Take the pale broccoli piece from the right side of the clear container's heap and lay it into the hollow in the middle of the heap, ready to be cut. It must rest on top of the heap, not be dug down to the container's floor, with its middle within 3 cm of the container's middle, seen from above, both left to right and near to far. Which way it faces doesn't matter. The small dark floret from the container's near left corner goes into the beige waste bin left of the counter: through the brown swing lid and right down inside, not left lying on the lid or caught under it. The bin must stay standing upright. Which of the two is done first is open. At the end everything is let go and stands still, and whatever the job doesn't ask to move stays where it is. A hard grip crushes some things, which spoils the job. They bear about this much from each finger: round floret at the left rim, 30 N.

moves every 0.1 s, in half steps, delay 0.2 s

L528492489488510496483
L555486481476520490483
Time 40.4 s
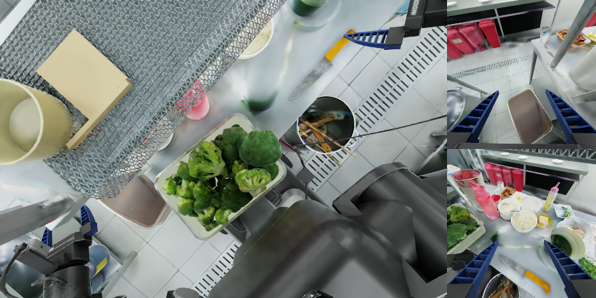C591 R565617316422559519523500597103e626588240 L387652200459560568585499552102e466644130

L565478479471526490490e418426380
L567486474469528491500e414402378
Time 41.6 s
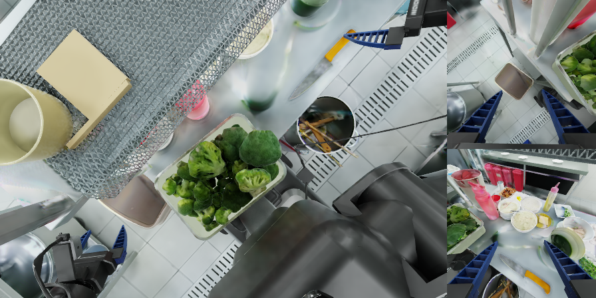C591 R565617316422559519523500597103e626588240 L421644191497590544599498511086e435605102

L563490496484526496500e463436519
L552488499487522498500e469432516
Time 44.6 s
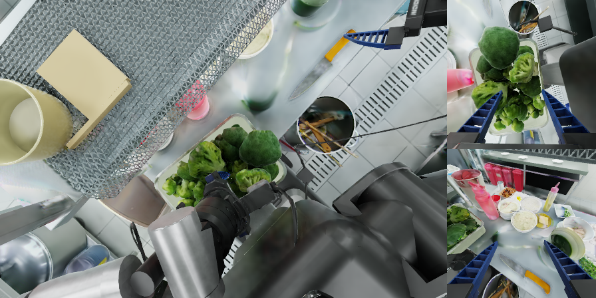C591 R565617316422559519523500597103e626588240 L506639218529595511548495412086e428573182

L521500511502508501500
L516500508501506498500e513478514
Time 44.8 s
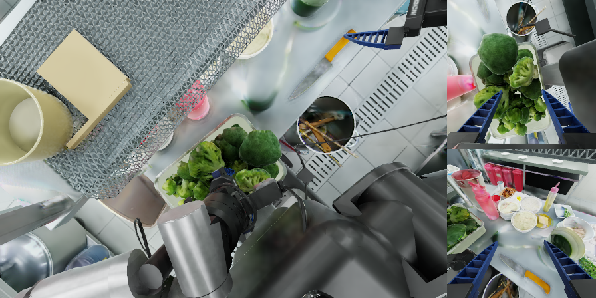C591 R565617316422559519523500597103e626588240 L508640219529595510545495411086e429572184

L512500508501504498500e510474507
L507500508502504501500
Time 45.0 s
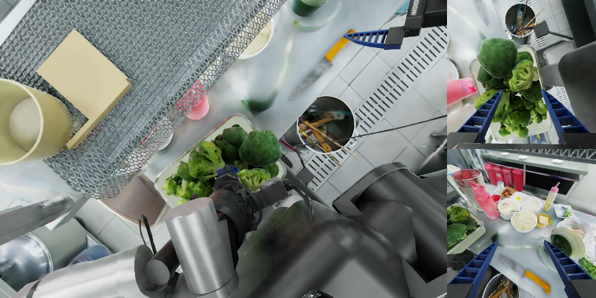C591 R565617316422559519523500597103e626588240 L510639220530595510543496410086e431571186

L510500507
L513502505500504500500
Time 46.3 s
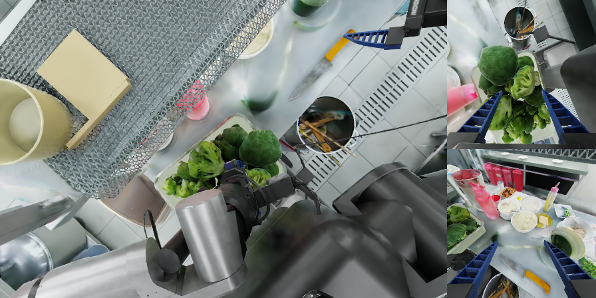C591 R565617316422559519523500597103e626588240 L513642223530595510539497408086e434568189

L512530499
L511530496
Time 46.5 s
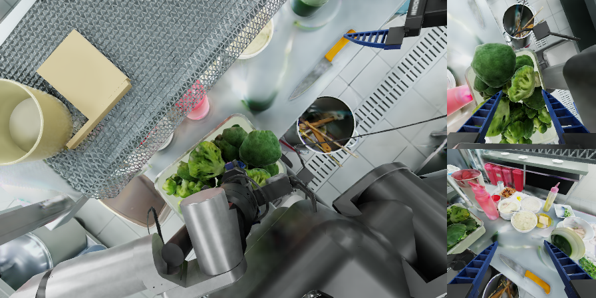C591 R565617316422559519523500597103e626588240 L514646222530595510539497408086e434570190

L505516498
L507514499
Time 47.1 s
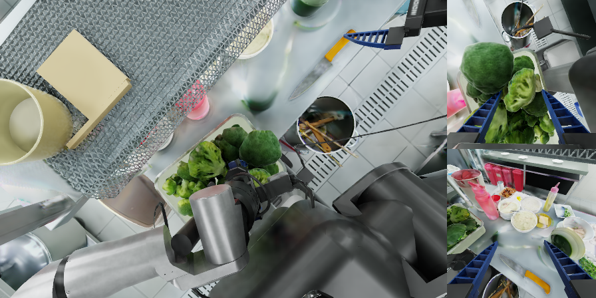C591 R565617316422559519523500597103e626588240 L516651222530595509539497408086e436574192

L505514498
L504514500e503518504
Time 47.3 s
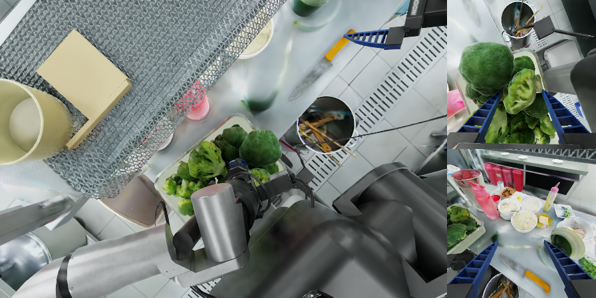C591 R565617316422559519523500597103e626588240 L516652222530595509539497408086e436574192

L504508500
hold
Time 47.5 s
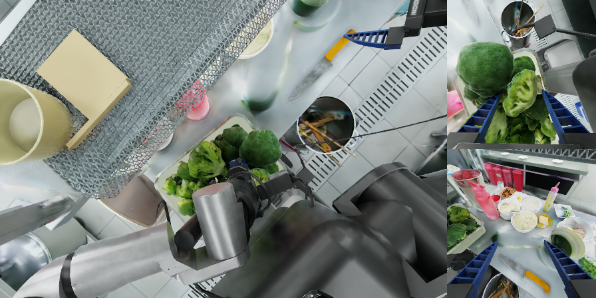C591 R565617316422559519523500597103e626588240 L516654222530595509539497408086e436575192

hold
hold
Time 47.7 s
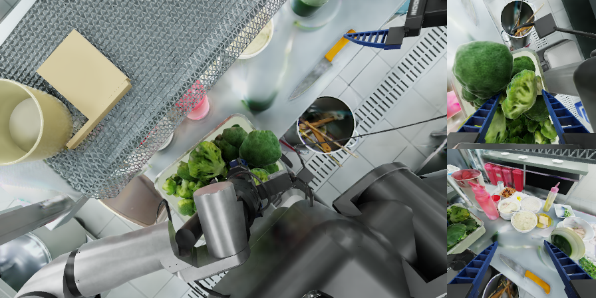C591 R565617316422559519523500597103e626588240 L517654222530595509539496408086e436577192

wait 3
L500500500500502500494
L500500500500502500494
L501500498500500500488
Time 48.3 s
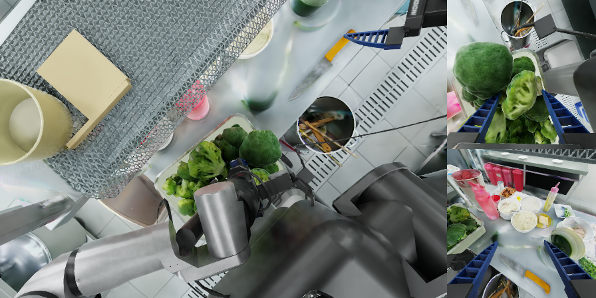C591 R565617316422559519523500597103e626588240 L517654222530595509538497408083e436577192

L501500498500500500488
L501500498500500500488
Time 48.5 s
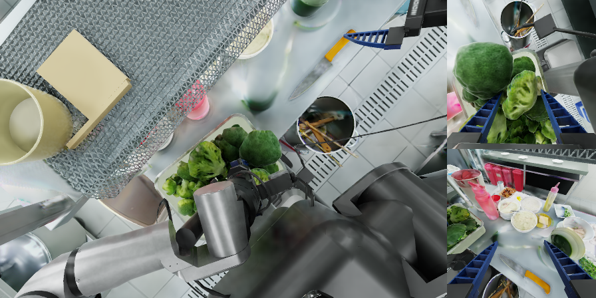C591 R565617316422559519523500597103e626588240 L517654222530595509538497408079e436577192

L501500498500500500488
L501500498500500500488
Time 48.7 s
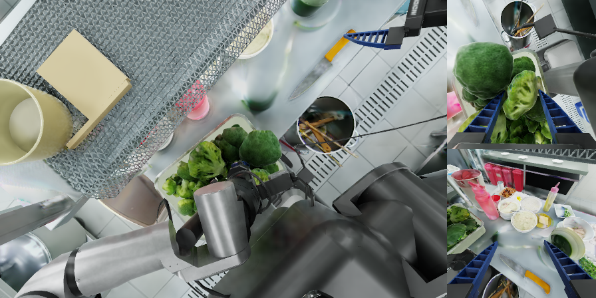C591 R565617316422559519523500597103e626588240 L517654222530595509539497408070e436577192

L500500500500500500488
L500500500500500500488
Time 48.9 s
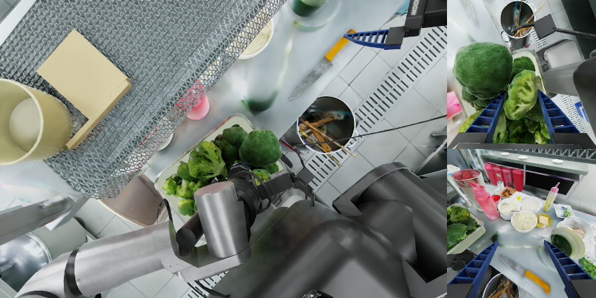C591 R565617316422559519523500597103e626588240 L517654222530595509539497408065e436577192

L500500500500500500494
L500500500500500500494
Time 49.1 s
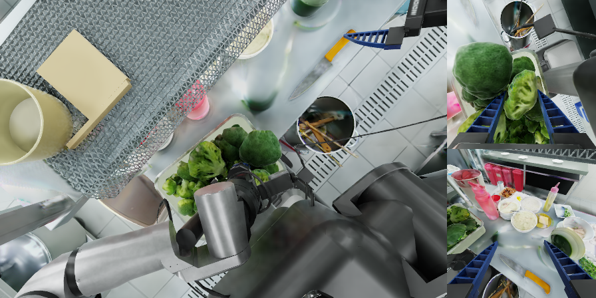C591 R565617316422559519523500597103e626588240 L517654222530595509539497408065e436577192

L487472498500496500494
L477444497500492500504
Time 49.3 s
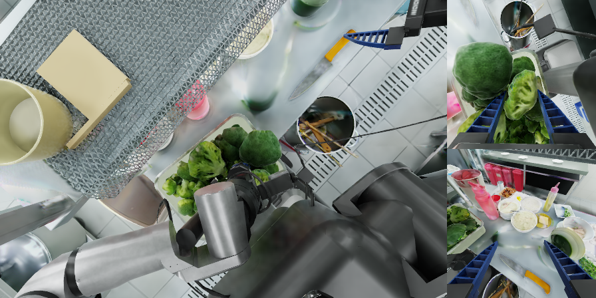C591 R565617316422559519523500597103e626588240 L517654222530595509539497408065e436577192

L462450501502476501500
L452472498502464501500
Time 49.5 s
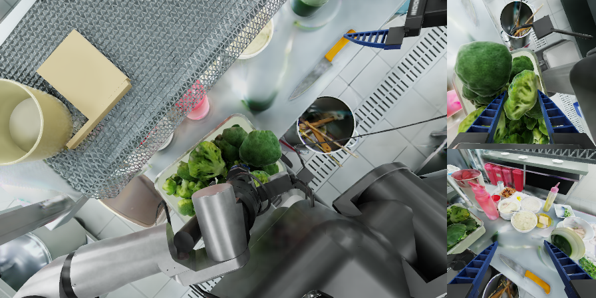C591 R565617316422559519523500597103e626588240 L516651221530595509540496408065e435575191

L447490493502462501500
L449496494502462501500
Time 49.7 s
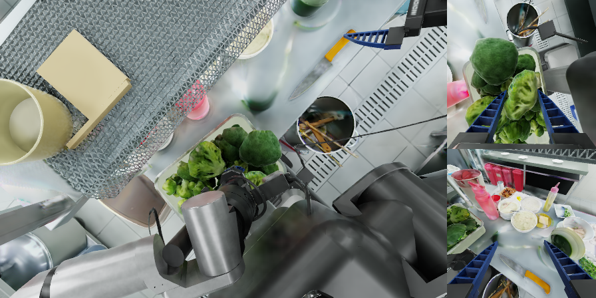C591 R565617316422559519523500597103e626588240 L512647221529595512550496413065e432572188

L454502493500464500500
L459502493500470500500
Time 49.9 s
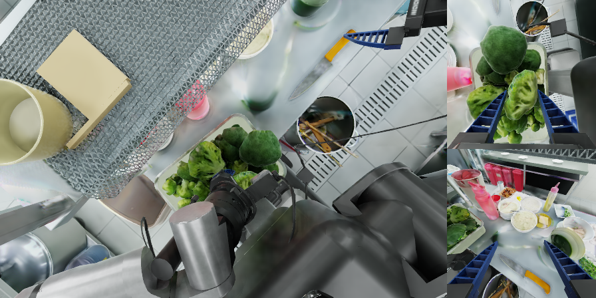C591 R565617316422559519523500597103e626588240 L506646221527595517561497421065e429570184

L467502494500478500500
L477510497500484500500
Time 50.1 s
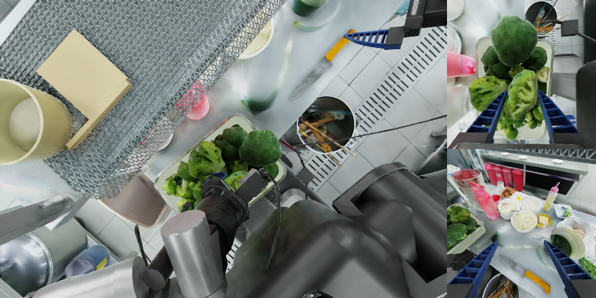C591 R565617316422559519523500597103e626588240 L502646220524595520571497429065e427570180

L485516499500488500500
L488516496500492500500
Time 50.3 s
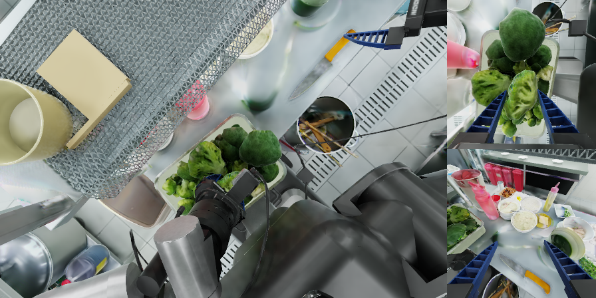C591 R565617316422559519523500597103e626588240 L499646220523595522576497436065e425570178

L490512497500494500500
L492510498498494499500
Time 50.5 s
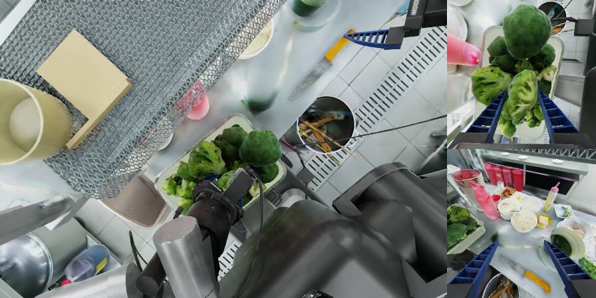C591 R565617316422559519523500597103e626588240 L498648220522595523578497437065e425571177

L492510498498494499500
L492510498500492500500
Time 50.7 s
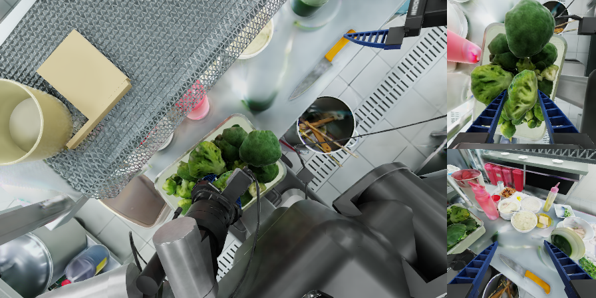C591 R565617316422559519523500597103e626588240 L497649219521595523579497439065e424572176

L491510500500492500500
L495506497
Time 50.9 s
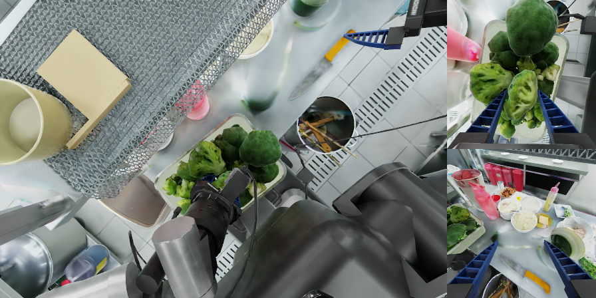C591 R565617316422559519523500597103e626588240 L496650219521595524581497441065e424572176

L496502500
hold
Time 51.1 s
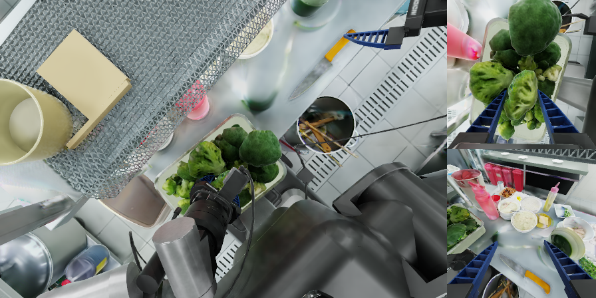C591 R565617316422559519523500597103e626588240 L496651219521595524582497442065e424572176

hold
hold
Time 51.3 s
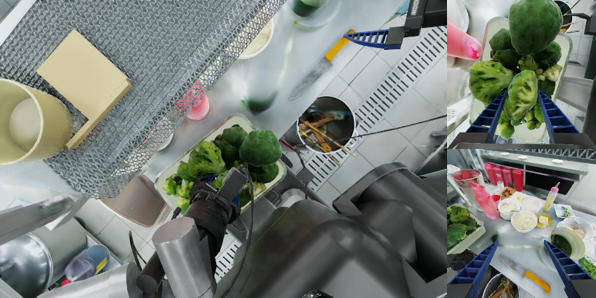C591 R565617316422559519523500597103e626588240 L496651219521595524582497443065e424573176

L498506499
L500510500
L500510500
L503510499
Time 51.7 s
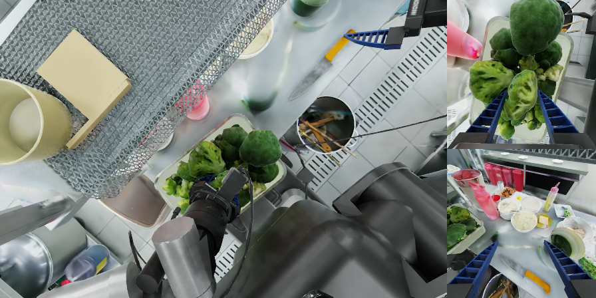C591 R565617316422559519523500597103e626588240 L495652219520595524582497443065e424573176

L502512501
L503510499
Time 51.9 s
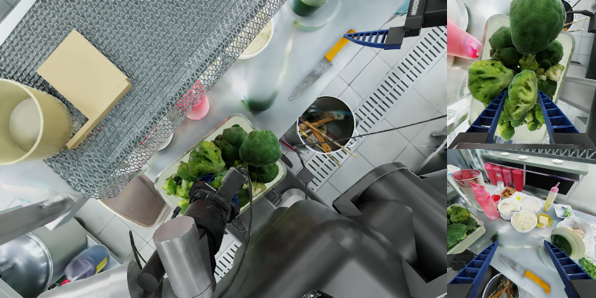C591 R565617316422559519523500597102e626588240 L495652219520595524582497443065e424574176

L502510501
L502512501
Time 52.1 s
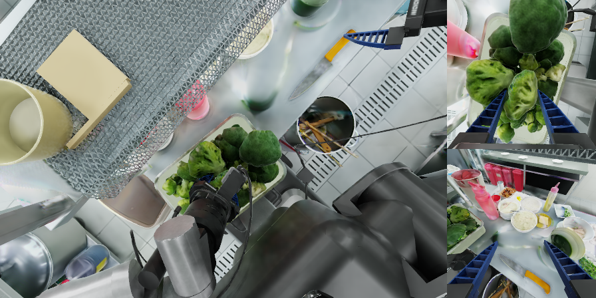C591 R565617316422559519523500597102e626588240 L495653219520595524582497443065e424574176

L503512499
L503510499
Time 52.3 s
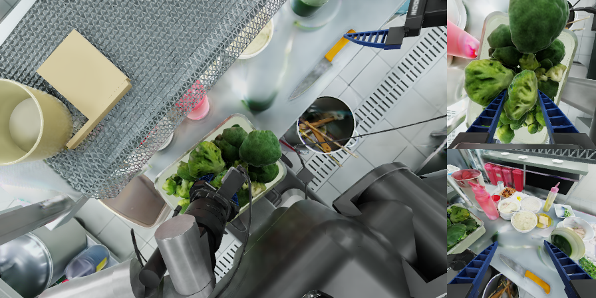C591 R565617316422559519523500597102e626588240 L495654219520595524582497443065e424575176

L502510501
L502510501
